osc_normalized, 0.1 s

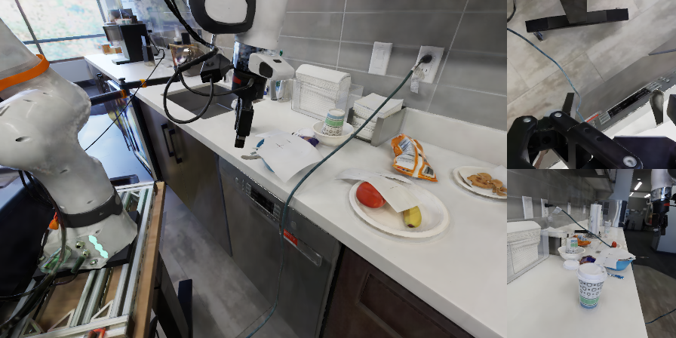R 366 33 185, -25 5 -97, 14 99 1, 88. Camera 298 -516 470, 15 81 -57, 98 -21 -5

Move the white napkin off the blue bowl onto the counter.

[0.038, 0.077, -0.010, -0.052, -0.024, 0.047, -1.00]
